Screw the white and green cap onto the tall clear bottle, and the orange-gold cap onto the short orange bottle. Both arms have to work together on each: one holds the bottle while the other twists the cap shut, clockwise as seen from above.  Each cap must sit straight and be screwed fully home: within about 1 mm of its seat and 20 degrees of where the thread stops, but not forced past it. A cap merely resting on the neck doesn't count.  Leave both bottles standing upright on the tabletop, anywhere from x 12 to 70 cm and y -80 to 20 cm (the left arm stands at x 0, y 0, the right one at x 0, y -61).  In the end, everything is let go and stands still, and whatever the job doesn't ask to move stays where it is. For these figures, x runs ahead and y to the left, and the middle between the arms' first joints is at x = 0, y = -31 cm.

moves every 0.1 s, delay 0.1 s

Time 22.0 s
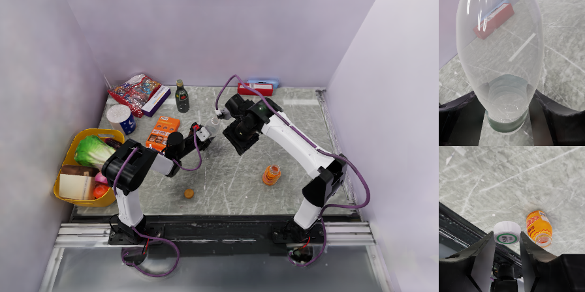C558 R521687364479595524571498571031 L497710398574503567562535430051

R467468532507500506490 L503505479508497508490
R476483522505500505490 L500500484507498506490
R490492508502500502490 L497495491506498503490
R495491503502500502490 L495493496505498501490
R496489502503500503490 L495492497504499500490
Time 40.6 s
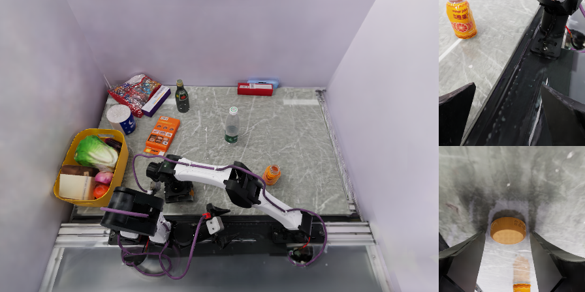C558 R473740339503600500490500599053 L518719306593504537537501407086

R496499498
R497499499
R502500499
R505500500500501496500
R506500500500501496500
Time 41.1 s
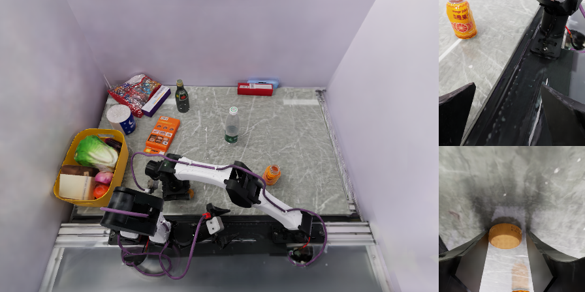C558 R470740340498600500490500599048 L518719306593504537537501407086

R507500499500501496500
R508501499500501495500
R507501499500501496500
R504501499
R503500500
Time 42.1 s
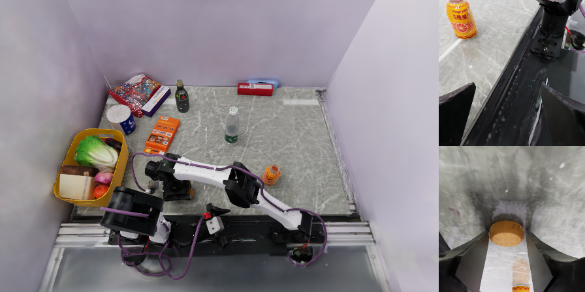C558 R472740339502600499490501599048 L518719306593504537537501407086

R499500500501500500478
R499500500500500501484
R499500500500500501488
R499500499500500501488
R499500499500500501488
R510488499499502497490 L504502502501495500500
R521475500497504493490 L508503503501490500500
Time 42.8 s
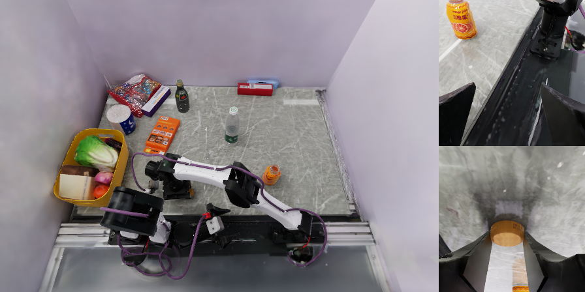C558 R472740339502600499490501600039 L518718306593504537537501407086

R533457508498509493490 L520505503501488500500
R540441517498513496490 L528511505501487502500
R550435525500518499490 L531515514501488503500
R556426529501520502490 L530517521501489504500
R564427525502522504490 L526520529501490505500
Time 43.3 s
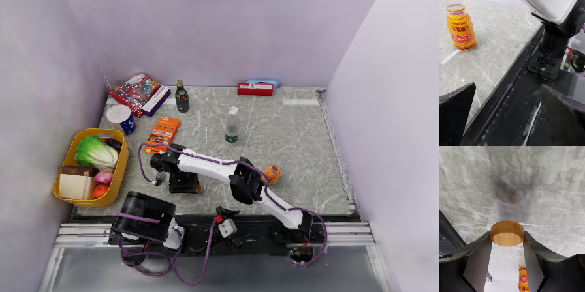C558 R482730343508600497502503600039 L529716305589499546546498411086

R566435520502521504490 L523522536501491506500
R570449516501522503490 L521522541501492506500
R569459518501524503490 L520522540501494506500
R568467521501526502490 L518522540501496506500
R566471524502527503490 L518522539501498506500
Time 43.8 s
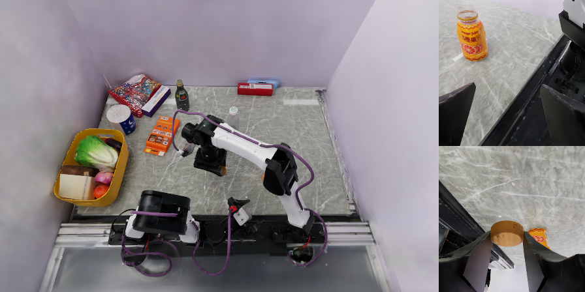C558 R507710353504600497530501595039 L539718318582498557557498418086

R564475525502528503490 L515523540501499506500
R564478526502528503490 L514523540501499506500
R563481527502529502490 L512523541501500506500
R563483528501529502490 L510522541500500506500
R558485525501527501490 L507521540500500506500
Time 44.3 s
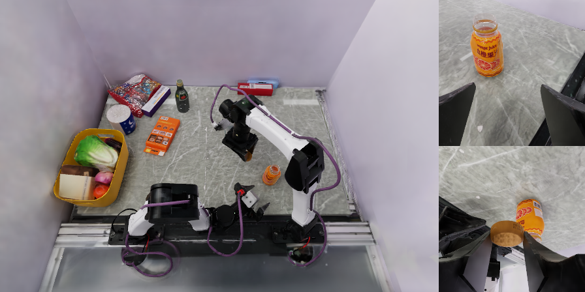C558 R531703366501600499564500577039 L545720334578498562562498422086

R555486521500524501490 L504521538500499506500
R542487514501518501490 L502521529500500506500
R531486510502513502490 L500521522500500506500
R516487505502507502490 L499520513500501506500
R507487502502504502490 L500518507500502505500
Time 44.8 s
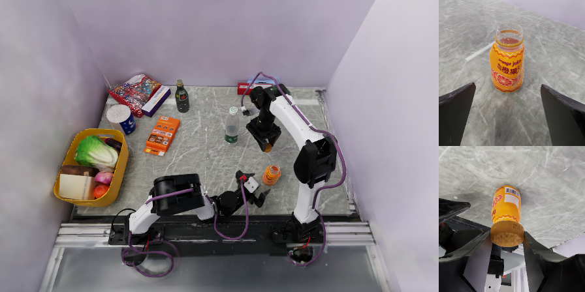C558 R550702374501600498583501556039 L547721346576498565565498424086

R503487500502502502490 L500518504500502505500
R502488499502501502490 L499518504500501505500
R501489498 L498517504500501505500
R501489499 L498516504500501505500
R501490499 L498514504499501504500
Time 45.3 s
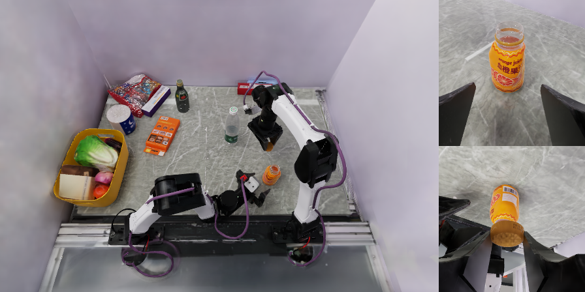C558 R551701374500600498583501555039 L547722347577499564564499423086

R501492499 L499510503
R501494499 L500505501
R501496499
R500498500
hold
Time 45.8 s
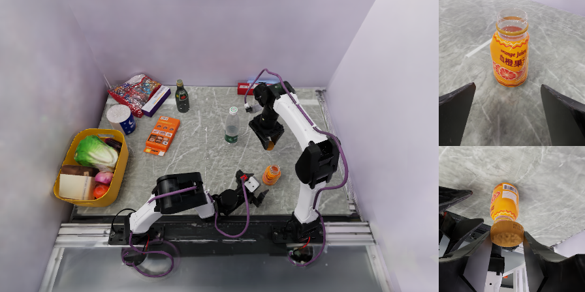C558 R551699374500600499584501555039 L547725348577502564564501423086

hold
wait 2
L506504503
L512509506500501501500
L521515513
L525520519
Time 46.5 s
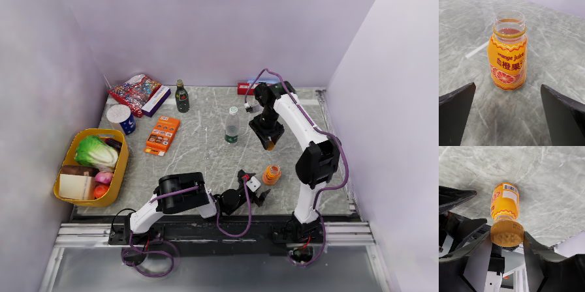C558 R551698374499600500584501555039 L549726348577502563563501423086

L526519523
L524516522500499501500
L518511517
L514506513
L507504507
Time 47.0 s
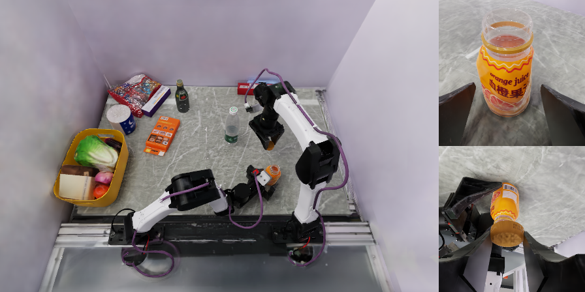C558 R551698374499600500584501555039 L559732357577502564564500423086

L502503503
L499503501
L499503500
L499503500
L499502500
L499502500
L499502500
L499502500
L499502501
L499502501
L499502500
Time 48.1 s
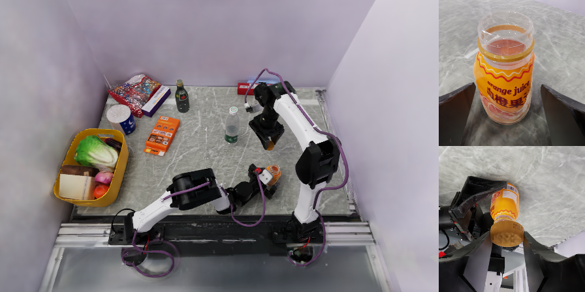C558 R551698374499600500584501555039 L560732358577502564564501423086

hold
hold
hold
L500500500500500500460
L500500500500500499460
L500500500500500499470
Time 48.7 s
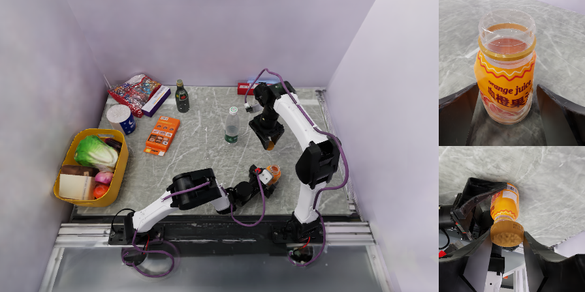C558 R551698374499600500584501555039 L560733358577502564564501423068

L500500500500500499487
L500500500500500500487
L500500500500500500487
R507499497500505500490
R513497495501509500490
R521496488501516501490
R526492482503522501490
R519495473504522502490
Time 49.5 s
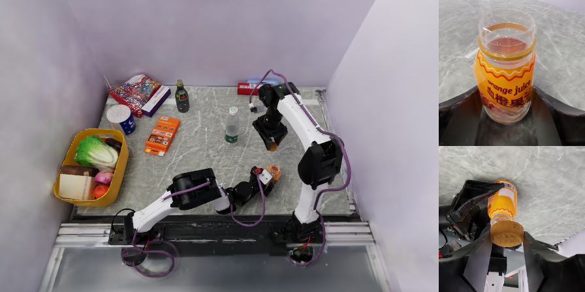C558 R555699373499600499588501548039 L560733358577502564564501423060

R511499467504521502490
R501508466502516502490
R496515469501513501490
R494517479500509501490
R493517485500505500490
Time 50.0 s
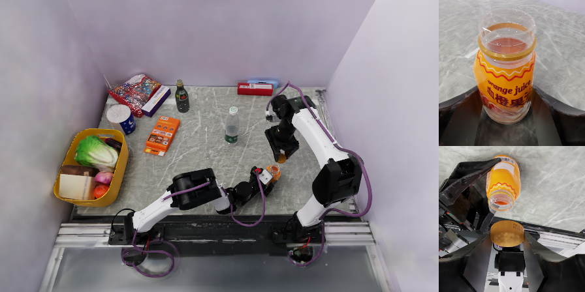C558 R561700359499600500596501528039 L560733358577502564564501423060

R494511494501503500490
R495506498
R496501500
R496500499
R497500498
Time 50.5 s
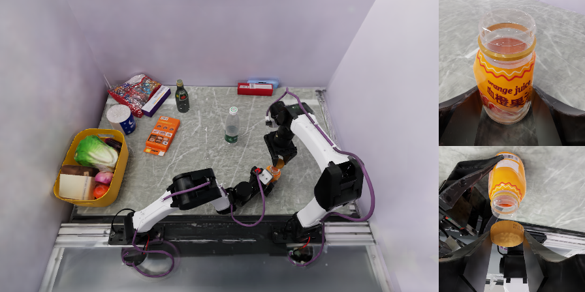C558 R560704357499600500597501525039 L560733358577502564564501423060

R497500498
R497500498
R498500498
hold
hold
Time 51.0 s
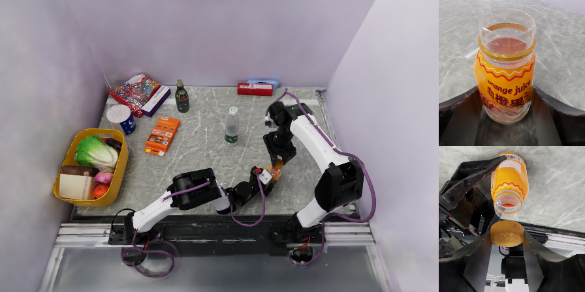C558 R559704357498600501597501525039 L560733358577502564564501423060

hold
hold
R499505503501499500508
R498510506502498501500
R498514506
R498515506
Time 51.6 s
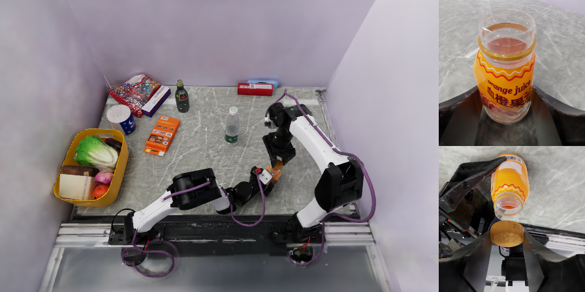C558 R559705357498600501597501524040 L560733358577502564564501423060

R498514505501498500500
R498512505
R498511504
R499512504
R499513503
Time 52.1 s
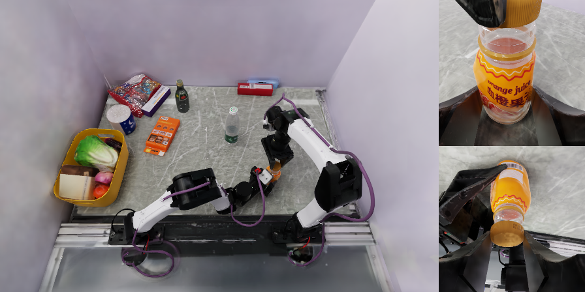C558 R558710357498600502597501525040 L560733358577502564564501423060

R499514503
R499515503499499500500
R499516503498499500500
R498514503497502500500
R498514502497504499500
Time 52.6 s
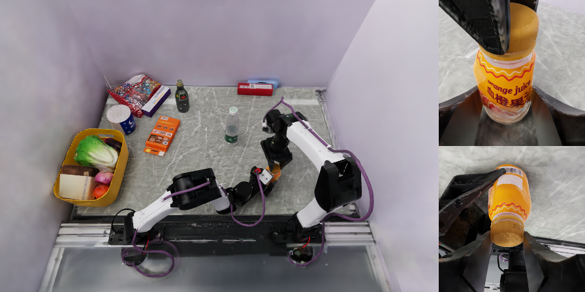C558 R559714357499600502597501525040 L560733358577502564564501423059

R499512502497509499500
R499511502497513499500
R499511502497519500500
R500511501496523500500
R500511501496529500500
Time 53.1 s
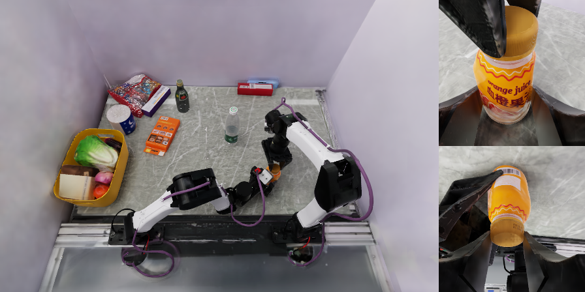C558 R559714357500600502599499515040 L560733358577502564564501423059

R499510501496532501500
R499509501497538501500
R498507501497542501500
R498505501497550502500
R498503501498556502500
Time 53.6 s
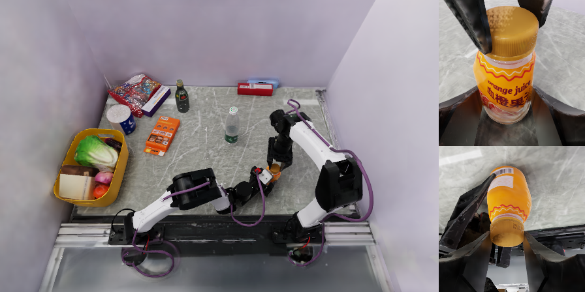C558 R559714357501600501597499476040 L560733358577502564564501423059

R499502502498563503500
R498500503498569503500
R499499503498571503500
R499499502498571503500
R500499501499565503500 L500500498
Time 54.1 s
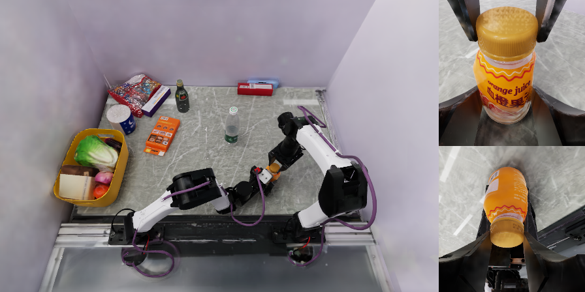C558 R559714357501600501559501419040 L560732359577502564564501423059

R500499500499559503500 L501501497
R500500499498547503500 L501501497
R500500499498536503500 L500501498
R501500500498524502500
R501500500498516502500
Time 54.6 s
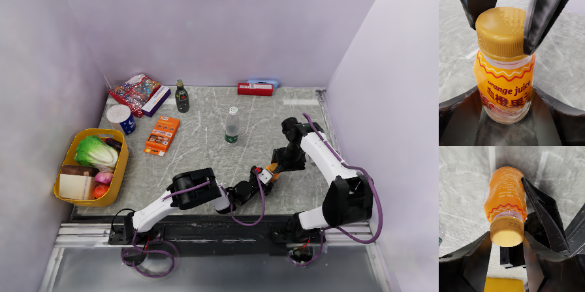C558 R559714357500600502507502400039 L560732359577502564564501423059

R500500501498511501500
R500500501499508501500
R500500501499506501500
R500500501499505502500
R500499501499504501500
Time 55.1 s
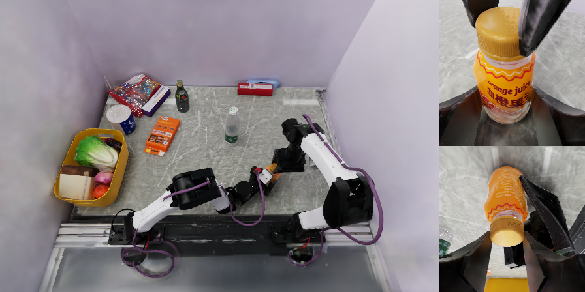C558 R559714356500600502499502400039 L560732358577502564564501423059

R500500501499503501500
hold
hold
hold
hold
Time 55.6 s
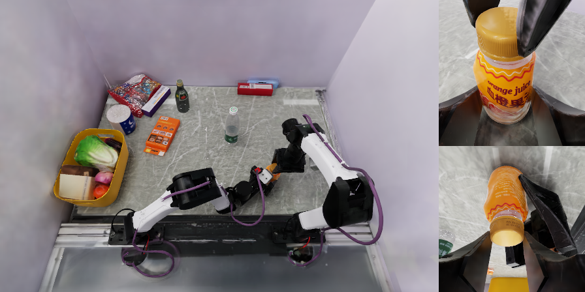C558 R559714356499600501496501400039 L560732358577502564564501423059

hold
hold
hold
R500500501500499500514 L499501500499499500528
R500500501500499500511 L499501500500499500528
R500500501500499500508 L499500500500500500524
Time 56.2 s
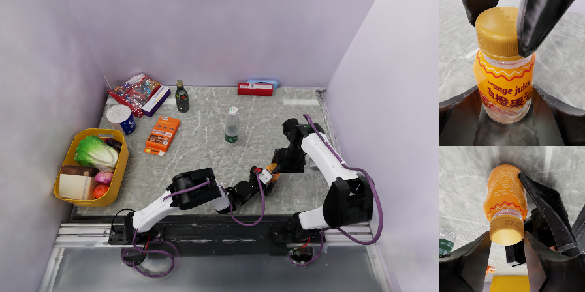C558 R559714356498600501494501400047 L560733359577503564564502423073

L502496500
L502495500
L503494499
L503495499
R502495498499498498500 L496491495501500497500
R502490495498498498500 L490487491501499496500
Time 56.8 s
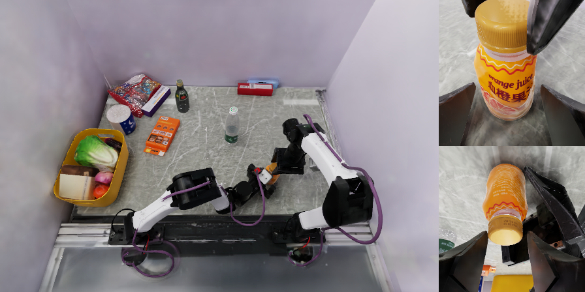C558 R559714357497600500493500400051 L559734359576504565565502424086

R502483495498498498500 L479484483501499497500
R503478494498498498500 L474477476501500496500
R503477494 L476466474501500495500
R503479494498498498500 L479462476502500494500
R503485493498498498500 L485465484502500493500
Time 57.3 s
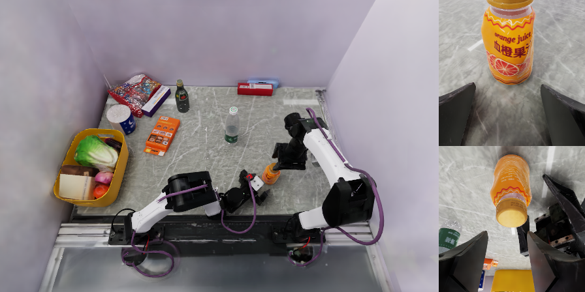C558 R559707358497600503494502400051 L550735351577507564564503423086

R503489492498499498500 L488471489502499494500
R503494492498499498500 L493478495501499495500
R503496493498499498500 L497483498501499496500
R503498494 L500483499501499496500
R503498495 L501484499501499496500
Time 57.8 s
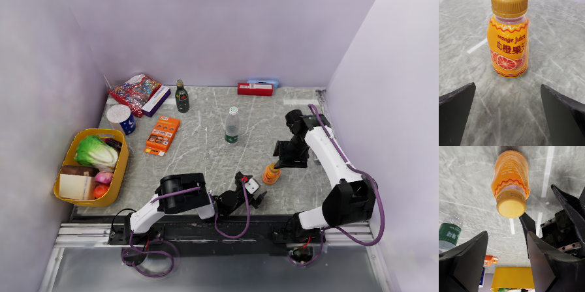C558 R559704358497600502494502400051 L546730347577505563563503423086

R503498496 L501484499501499496500
R503499496 L501484499501499496500
R502499496 L501486499501500496500
R502500497 L501491500
R501499498 L500498500
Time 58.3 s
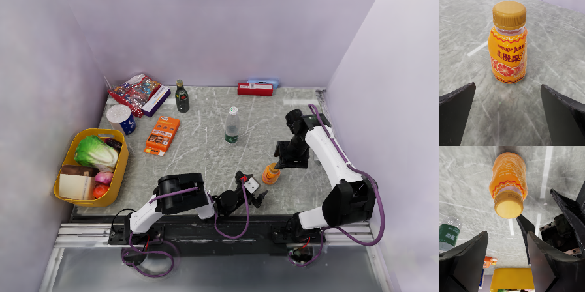C558 R559703357498600501494501400051 L546726347577502564564501423086

hold
L500502500
L500502500
L500502500
L500502500
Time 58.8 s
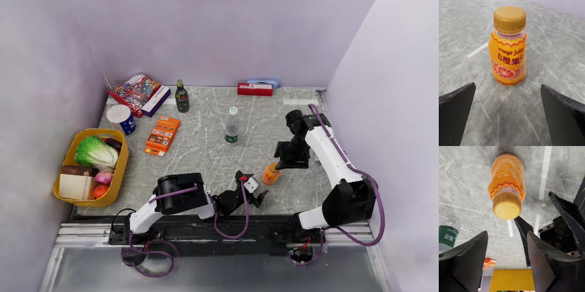C558 R560703357499600500495500400051 L546726347577501564564501423086

L500502500
L500502500
L500502500
L500502500
L500502500
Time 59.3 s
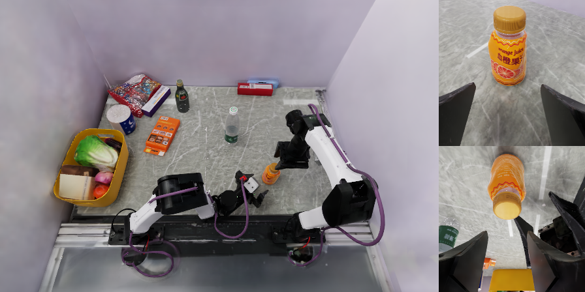C558 R560703357499600500495500400051 L546726347577501564564501423086

L500502500
L500502500
L500502500
L500502500
hold
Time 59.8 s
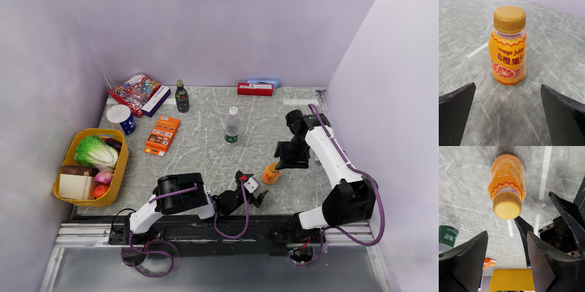C558 R560703357499600500495500400051 L546726347577501564564501423086

done
